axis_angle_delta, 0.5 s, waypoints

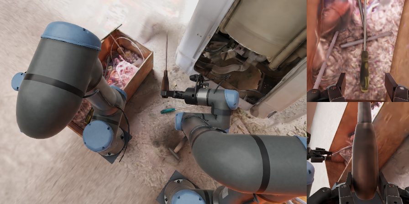R 330 120 342, -29 80 -52, 48 -35 -81, 39. L 56 491 240, 23 -23 -94, 18 -94 28, 61. Camera 76 1 1232, 20 15 -97, 60 -80 0

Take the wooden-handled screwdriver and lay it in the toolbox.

right position: 0.2 -0.1 0.4; rotation: 0.85 0.23 -0.47 0.5; gripper: 0.0
left position: 1.0 0.1 0.3; rotation: 0.26 -0.07 -0.96 4.0; gripper: 6.0
